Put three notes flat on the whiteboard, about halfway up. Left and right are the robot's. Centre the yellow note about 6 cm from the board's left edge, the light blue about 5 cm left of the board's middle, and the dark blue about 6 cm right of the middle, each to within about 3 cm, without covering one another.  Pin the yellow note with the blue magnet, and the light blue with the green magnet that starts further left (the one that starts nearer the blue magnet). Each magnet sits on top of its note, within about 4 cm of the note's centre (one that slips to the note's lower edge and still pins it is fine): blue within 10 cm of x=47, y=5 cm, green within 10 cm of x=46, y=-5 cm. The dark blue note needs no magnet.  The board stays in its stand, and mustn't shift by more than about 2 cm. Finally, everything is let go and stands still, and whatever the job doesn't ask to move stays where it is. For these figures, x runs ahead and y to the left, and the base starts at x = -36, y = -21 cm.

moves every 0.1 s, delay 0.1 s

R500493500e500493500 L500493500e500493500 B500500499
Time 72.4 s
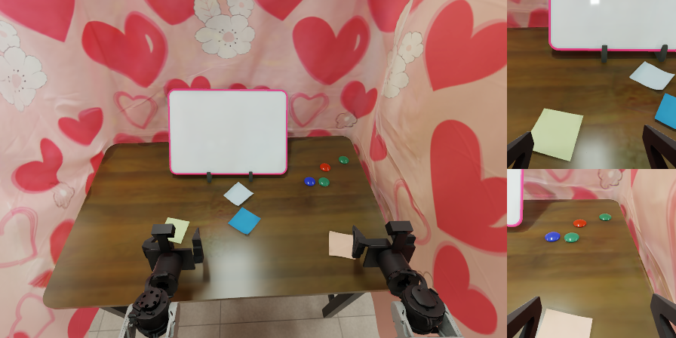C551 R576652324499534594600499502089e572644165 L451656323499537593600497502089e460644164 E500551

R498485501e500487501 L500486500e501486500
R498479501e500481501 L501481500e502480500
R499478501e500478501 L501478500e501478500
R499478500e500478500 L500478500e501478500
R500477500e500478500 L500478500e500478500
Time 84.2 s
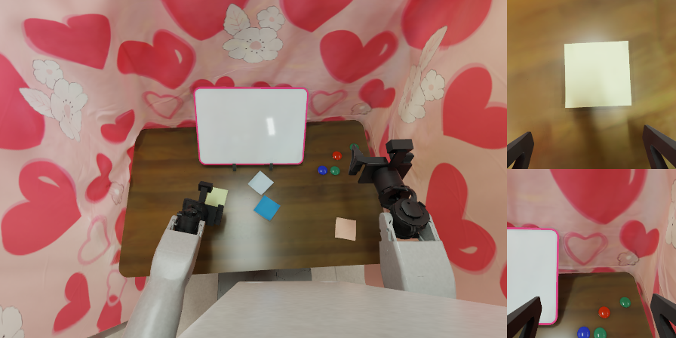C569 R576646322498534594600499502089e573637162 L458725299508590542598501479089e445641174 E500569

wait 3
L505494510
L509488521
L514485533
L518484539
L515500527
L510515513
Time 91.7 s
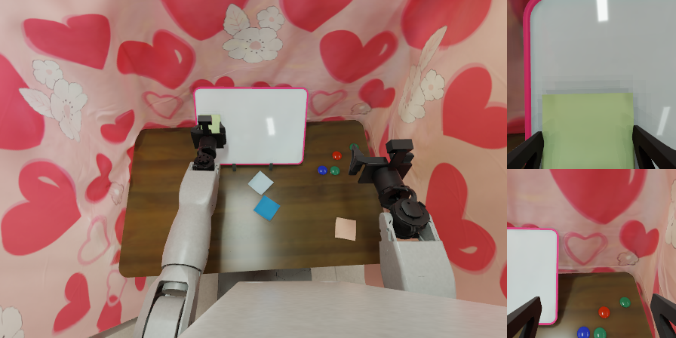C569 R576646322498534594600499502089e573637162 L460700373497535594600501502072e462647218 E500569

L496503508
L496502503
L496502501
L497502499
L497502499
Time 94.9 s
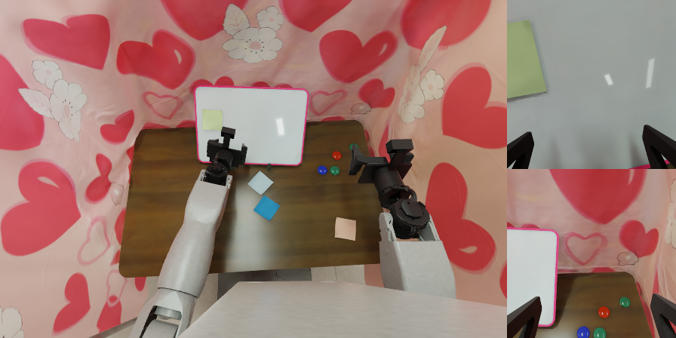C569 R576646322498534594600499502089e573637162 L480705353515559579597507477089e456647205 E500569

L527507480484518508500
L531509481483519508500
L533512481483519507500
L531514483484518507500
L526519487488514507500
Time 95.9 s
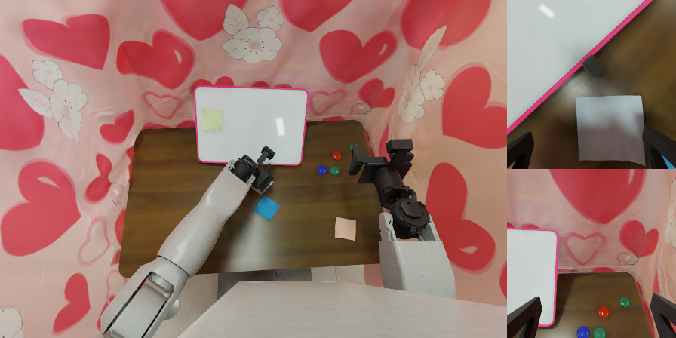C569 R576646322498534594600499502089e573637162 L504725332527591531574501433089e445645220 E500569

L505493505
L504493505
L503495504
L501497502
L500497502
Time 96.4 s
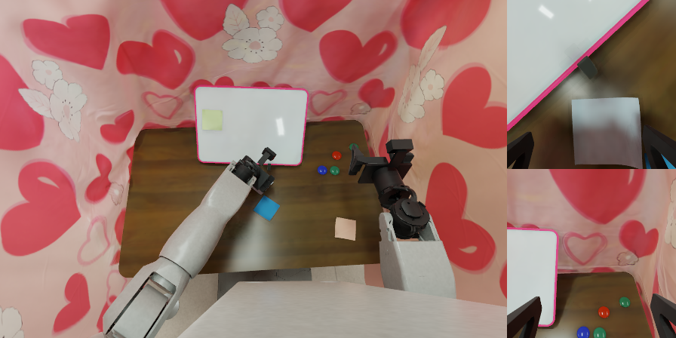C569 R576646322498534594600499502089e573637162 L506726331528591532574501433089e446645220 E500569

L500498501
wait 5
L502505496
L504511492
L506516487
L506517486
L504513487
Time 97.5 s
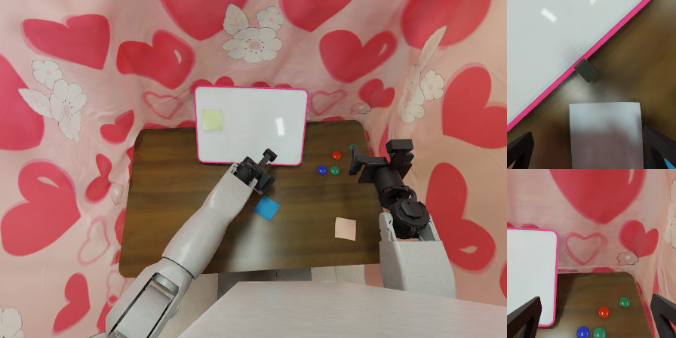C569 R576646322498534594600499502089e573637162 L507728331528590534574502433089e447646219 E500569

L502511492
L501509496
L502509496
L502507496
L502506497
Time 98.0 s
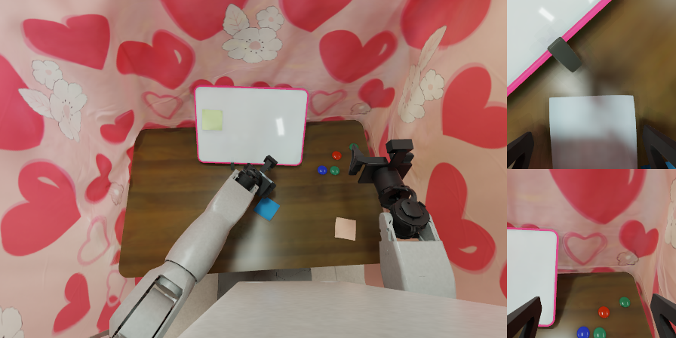C569 R576646322498534594600499502089e573637162 L507735328528590533574501433089e449646218 E500569

L501506498e507500498
L501506499e508500499
L503506498
L503504497499499500495
L501501497499499500495
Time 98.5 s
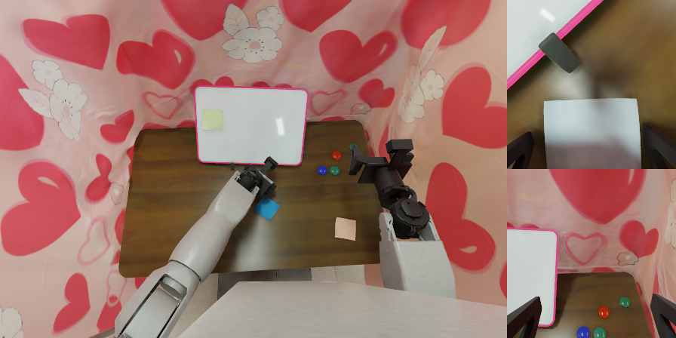C569 R576646322498534594600499502089e573637162 L508737328528590533574502433088e452646218 E500569

L501501497500500500490
L500500499500500500490
L499500498500500500490
L499501498499500500490
L499500498499500500490
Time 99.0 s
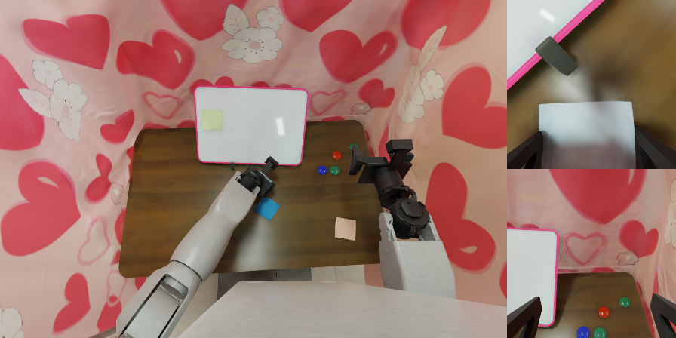C569 R576646322498534594600499502089e573637162 L508737328528590533574502433070e452646218 E500569

L499500499500500500490
L499500499500500500493
hold
hold
hold
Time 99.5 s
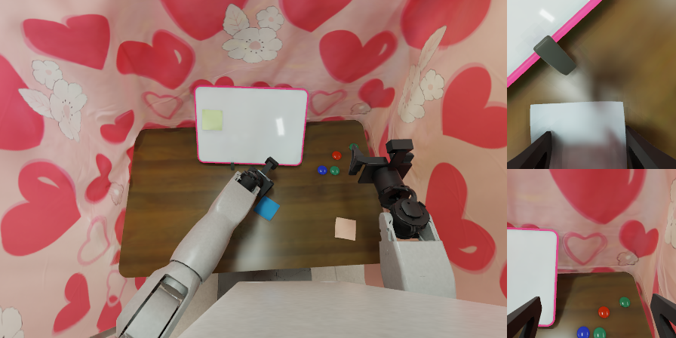C569 R576646322498534594600499502089e573637162 L509738328528590533574502433058e452646218 E500569

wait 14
L500493500
L500487500
L500479501500500500532
L501472504501500499532
L499472504501500500519
L499475504
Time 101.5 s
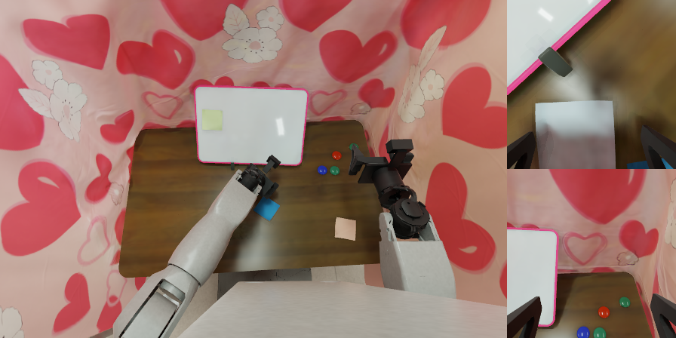C569 R576646322498534594600499502089e573637162 L510731327528590533574501433087e451646216 E500569

L500485503
L500492503
L499496502
L499496502
L500496502
L500496503
L500496503
L500497502
L500497501
L500498501
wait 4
L500498500
hold
hold
L495486500
L488474500
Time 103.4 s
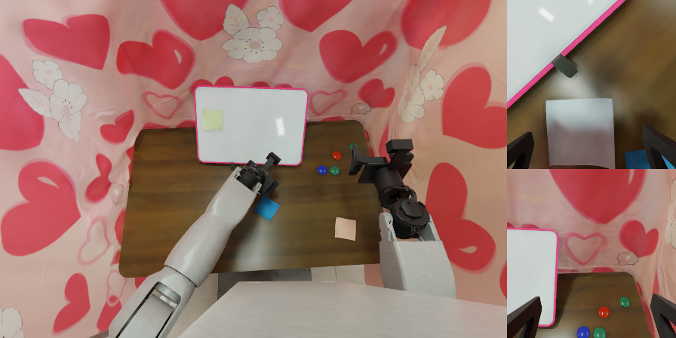C569 R576646322498534594600499502089e573637162 L509726327528590532574501433089e449646215 E500569

L489491502501499500500
L491515503
L497518498
L502507496
L506497499
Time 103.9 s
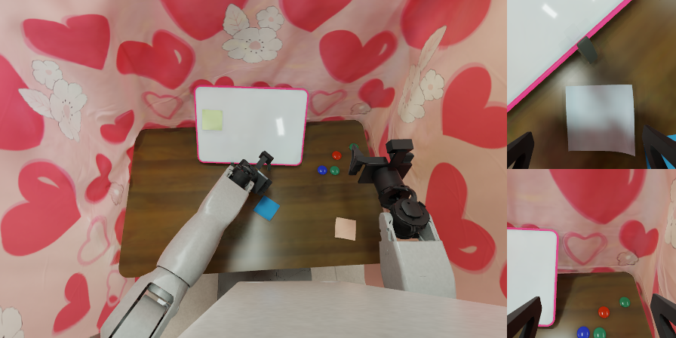C569 R576646322498534594600499502089e573637162 L503726328526591533575502434089e446646215 E500569

L505497501
L504498500
L503498500
L502498500
L501499500
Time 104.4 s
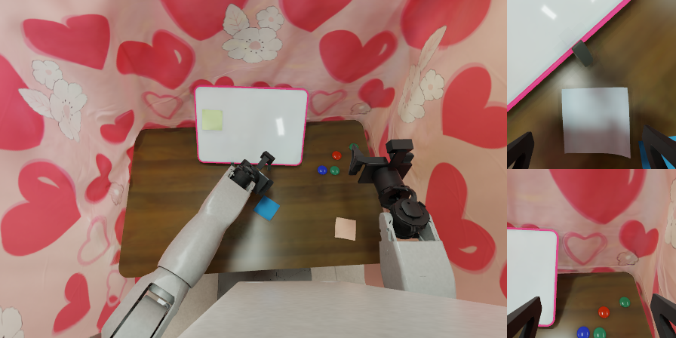C569 R576646322498534594600499502089e573637162 L504726328527590533575502434089e446646215 E500569

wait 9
L504504501
L507511503
L509515503
L508515503
L505509503
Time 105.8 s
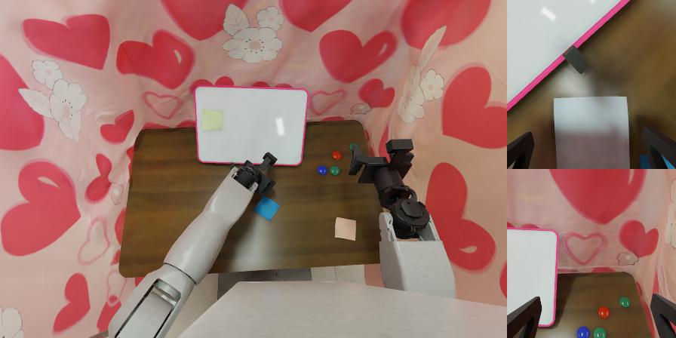C569 R576646322498534594600499502089e573637162 L507731329527590533575502434089e449646216 E500569

L502508502
L501508501
L501508500
L500506500
L500505500
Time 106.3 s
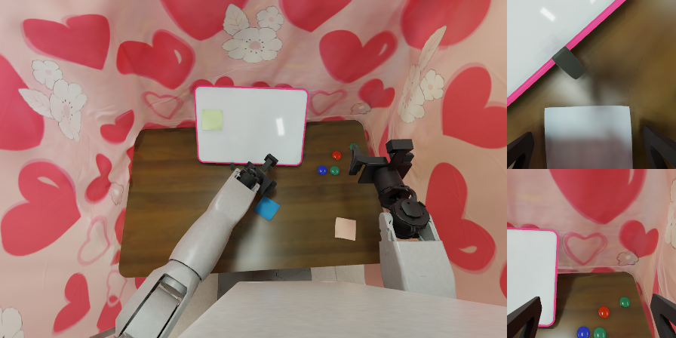C569 R576646322498534594600499502089e573637162 L508735329528590533575502434089e452646218 E500569

L500505501
L500505500
L500506500
L499503500500500500495
L499501500500500500495e505499498
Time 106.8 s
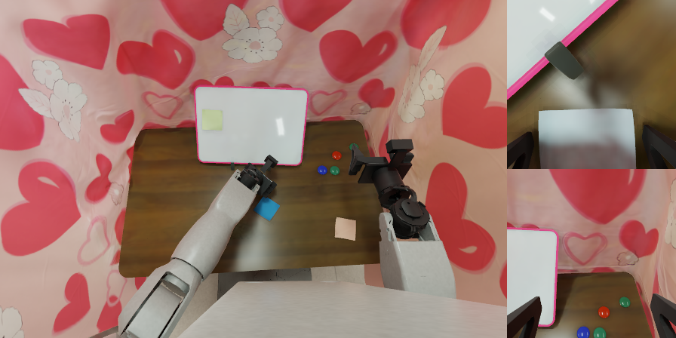C569 R576646322498534594600499502089e573637162 L508738329528590533575501434088e453646219 E500569

L499501500500499500490e506499498
L499501500500499500490
L499501498500500500490
L498500499500500500490
L498500499499500500490
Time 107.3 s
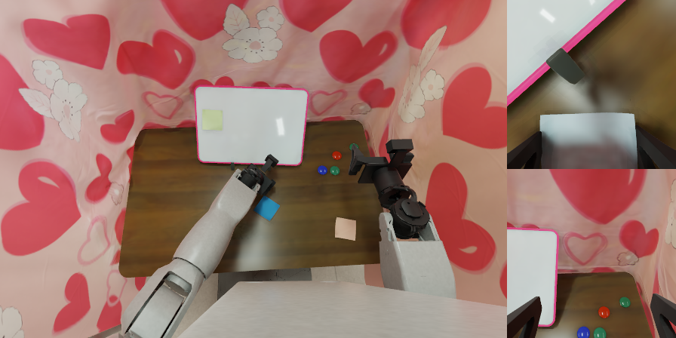C569 R576646322498534594600499502089e573637162 L509738330528590534575501434073e454646219 E500569

L499500498499500500495
L499500499500500501495
L499500499500500501495
L499500499500500500505
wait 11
L498487502500499500500
L497475505501498499500
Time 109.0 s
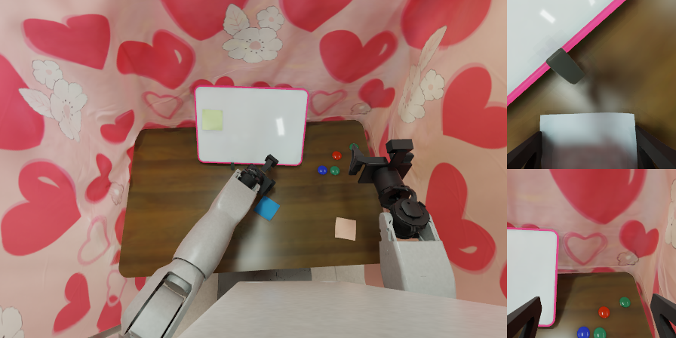C569 R576646322498534594600499502089e573637162 L509738330528590533575501434073e454646218 E500569

L492459518509492496500
L485449530516487494500
L482451533520483492500
L488457531521482491500
L492463530521482490500
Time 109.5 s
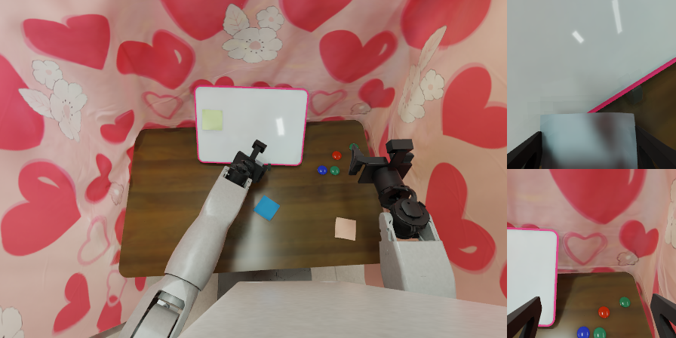C569 R576646322498534594600499502089e573637162 L498719342523578559587510452073e455647211 E500569

L495464531521482489500
L489464537522481489500
L485466542522481490500
L486470544518484492500
L488473545515487493500e508497531
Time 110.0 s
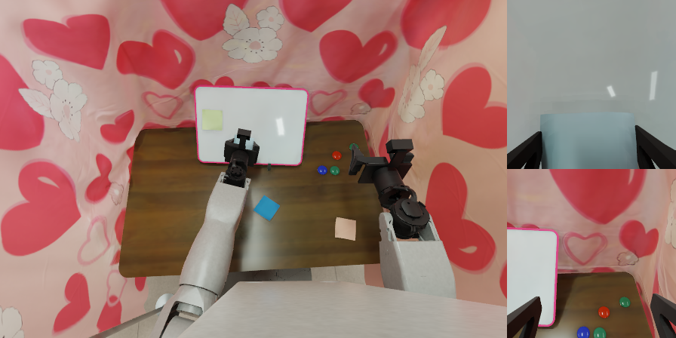C569 R576646322498534594600499502089e573637162 L490705358508547588599507487073e468647208 E500569

L490478544511492495500e498497535
L491483541507497498500
L489491533503499499500
L492497527
L498497519
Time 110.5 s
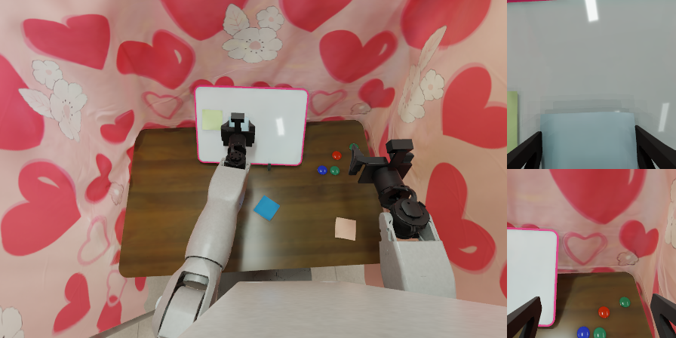C569 R576646322498534594600499502089e573637162 L485700375501536593600502498073e470646221 E500569

L500497513e490497514
L501495508e490498508
L499496505
L499496503
L500496503
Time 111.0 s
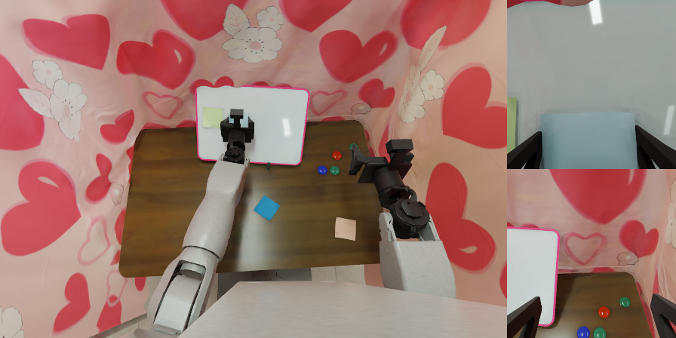C569 R576646322498534594600499502089e573637162 L485701378502535594600502497073e467645226 E500569

L500496503
L500496503
L500497502
L500497501
L500497501
L500497501
L500497501
L500497501
L500497501
L500498501
L500498500
L500497501
hold
L500499500501499500518
L500498500501499500518
L501499500500500500512
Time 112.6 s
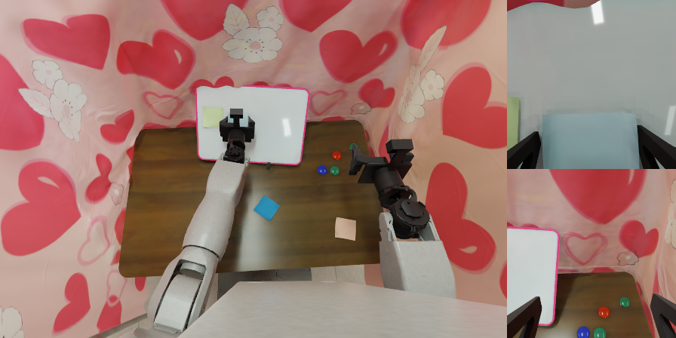C569 R576646322498534594600499502089e573637162 L485701379501535594600502498083e467645226 E500569

hold
hold
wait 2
L502493488
L503486477
L509489458496503502500
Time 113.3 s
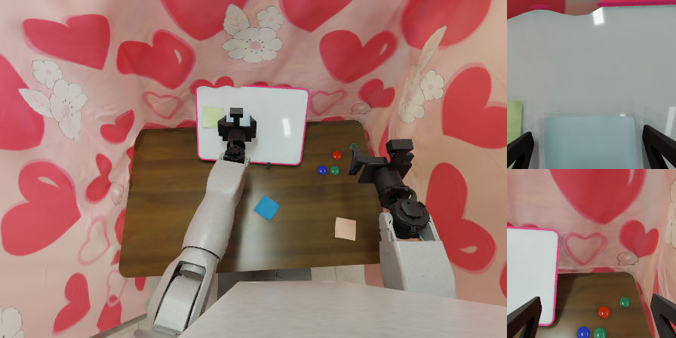C569 R576646322498534594600499502089e573637162 L485699379501535594600502498089e467645226 E500569

L514499442491506503500
L518510433485511505500e475502448
L520514432481514506500e471499455
L518516436479516507500
L516515442479516508500
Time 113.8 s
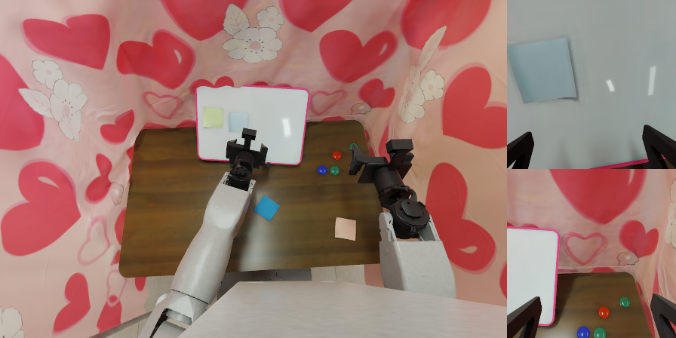C569 R576646322498534594600499502089e573637162 L496700349514556582598506480089e459647203 E500569

L518519444478517508500
L520522444478517508500
L519525447480515508500
L518528449482514507500
L516528458487510505500
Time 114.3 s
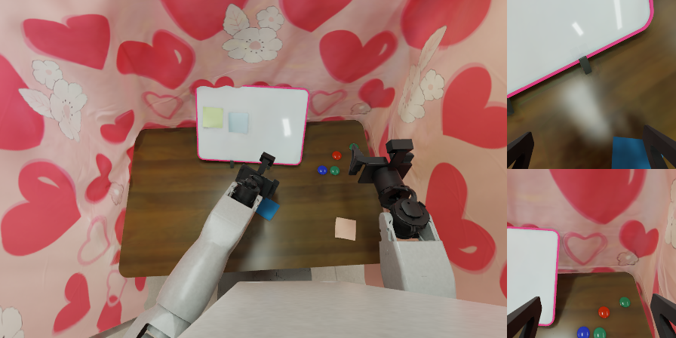C569 R576646322498534594600499502089e573637162 L508712320524584548587504451089e449646197 E500569

L511528467492507504500
L507526478496503502500
L503524486
L502513494
L500504497
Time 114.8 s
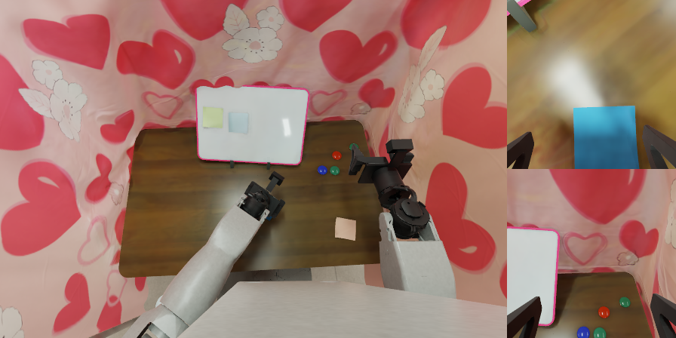C569 R576646322498534594600499502089e573637162 L512724308524590537582502443089e447646197 E500569

L501498499
L502498500
L501498500
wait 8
L502505496
L503512491
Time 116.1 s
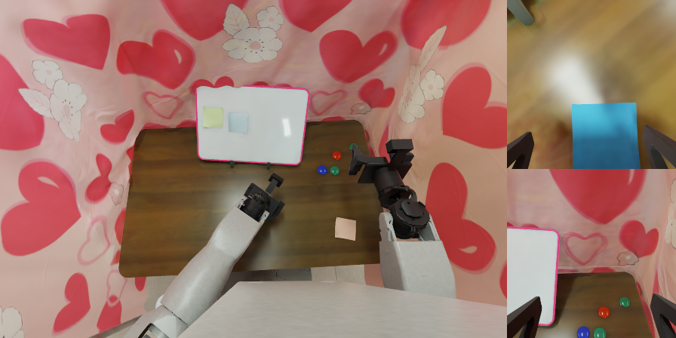C569 R576646322498534594600499502089e573637162 L512725307523590537582502443089e447646196 E500569

L503517487
L503518485
L502512490
L501509495
L500509498
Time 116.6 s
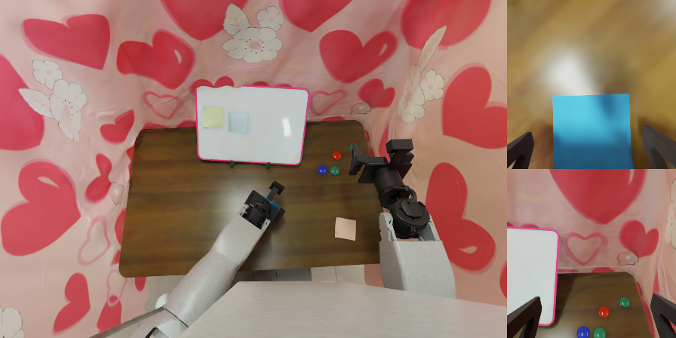C569 R576646322498534594600499502089e573637162 L513732302524590537582502443089e449646194 E500569

L501509498
L501507499
L500505501
L500504502
L500505501
